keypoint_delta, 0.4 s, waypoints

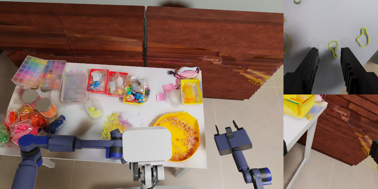R 422 1117 373, -4 38 92, 93 -31 17, 82. L -107 1185 258, -1 100 1, 41 1 -91, 21. Camera 1216, 0 90 44, 100 0 0

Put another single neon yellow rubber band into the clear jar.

R500500500500500500500500500 L501521499502499496498499504
